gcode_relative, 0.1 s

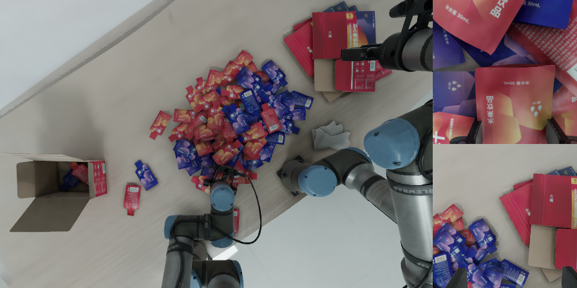R 294 -541 439, 40 -22 -89, -49 -87 0, 88. L 191 -1 30, 2 -2 -100, -81 -59 0, 62. Camera 302 -66 999, 4 -3 -100, -60 -80 0

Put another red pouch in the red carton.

T1 G91 G1 X0.0 Y0.0 Z0.0 A0.0 B0.0 C0.0 S87.6
T2 G91 G1 X0.0 Y0.0 Z4.2 A0.0 B0.0 C0.0 S41.4
